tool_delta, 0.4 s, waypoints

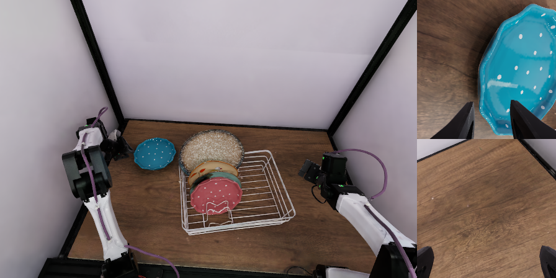R 437 706 475, 27 63 73, 88 14 -45, 88. L -343 792 621, 43 83 36, 78 -54 32, 29. Camera 859, 2 74 67, 100 -2 0

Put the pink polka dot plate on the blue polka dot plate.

R500500500500500500500 L402596450509516552508
